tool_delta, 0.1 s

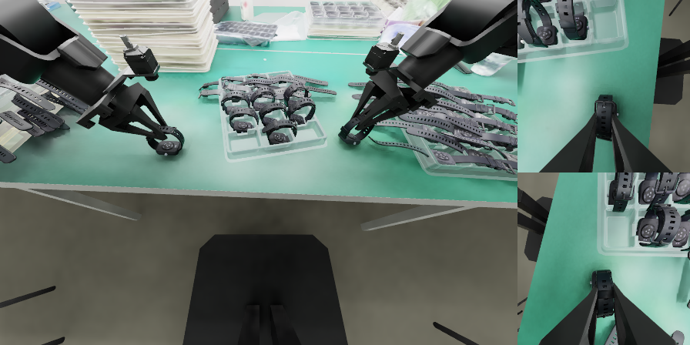R 211 214 244, -41 91 -10, -21 1 98, 19. L -195 211 214, 42 91 2, 6 0 -100, 19. Base. Camera 263, 0 87 49, 100 0 0

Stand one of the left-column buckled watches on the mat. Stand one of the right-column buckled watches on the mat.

R499500501500500500488 L499500502500500500488 B500500500
